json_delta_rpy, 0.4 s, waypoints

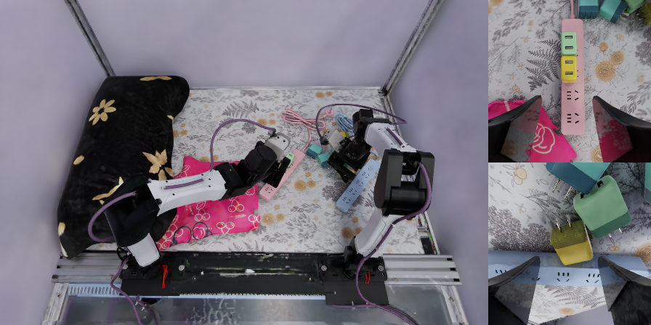R 319 -340 47, 9 14 -99, 80 -60 -1, 70. L 286 -70 138, 67 -52 -53, -62 -79 0, 61. Camera -181 3 952, 51 2 -86, 1 -100 -2

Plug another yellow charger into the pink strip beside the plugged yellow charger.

{"right": {"position": {"x": 1.7, "y": 0.3, "z": -32.8}, "rotation": {"roll": 0.1, "pitch": 0.3, "yaw": 0.0}, "grip": 0.82}, "left": {"position": {"x": 0.5, "y": -1.0, "z": -0.4}, "rotation": {"roll": -0.1, "pitch": -0.1, "yaw": -0.2}, "grip": 0.71}}
